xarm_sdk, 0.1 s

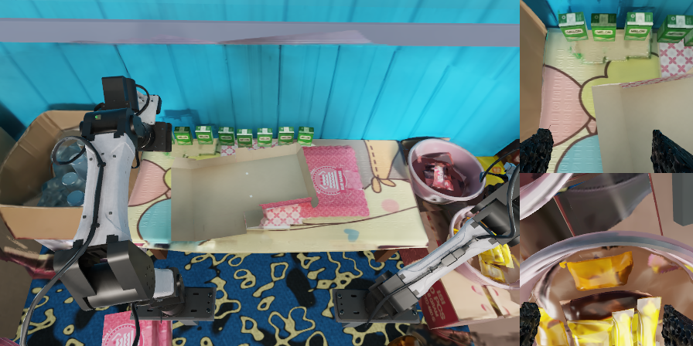R 241 -636 78, 0 0 -100, -31 -95 0, 78. L 338 306 264, 57 0 -82, 0 -100 0, 64. Camera -147 49 854, 55 -1 -83, 1 -100 1
right.set_servo_cartesian([241.0, -635.5, 77.6, -179.8, -0.2, -17.9])
right.set_gripper_position(708)
left.set_servo_cartesian([337.8, 305.5, 264.2, -179.8, -35.0, -0.1])
left.set_gripper_position(582)

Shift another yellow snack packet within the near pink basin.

right.set_servo_cartesian([232.4, -628.9, 93.8, -179.5, 0.7, -46.4])
right.set_gripper_position(682)
left.set_servo_cartesian([337.7, 305.3, 264.3, -179.9, -35.0, -0.1])
left.set_gripper_position(577)
